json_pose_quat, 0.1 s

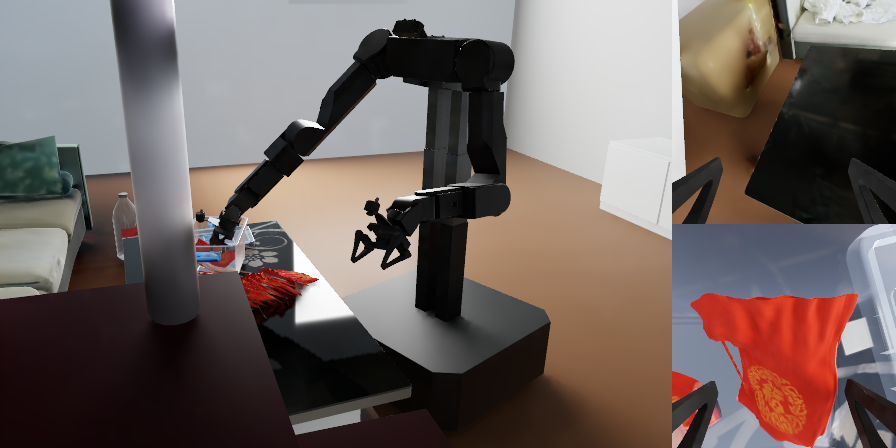R 611 -461 63, 28 -35 -89, -63 -77 11, 98. L 611 282 265, 84 10 -53, 1 -99 -17, 99. Base. Camera 1490 1201 820, -61 -72 -34, -76 65 0
{"right": {"position": [0.611, -0.461, 0.063], "rotation": [0.125, 0.920, -0.316, 0.195], "gripper": 0.098}, "left": {"position": [0.611, 0.282, 0.265], "rotation": [0.079, -0.875, 0.036, -0.476], "gripper": 0.099}, "base": [0.000, 0.000, 0.000]}

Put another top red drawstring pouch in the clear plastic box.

{"right": {"position": [0.610, -0.457, 0.060], "rotation": [0.108, 0.914, -0.339, 0.193], "gripper": 0.100}, "left": {"rotation": [0.078, -0.875, 0.036, -0.476]}}
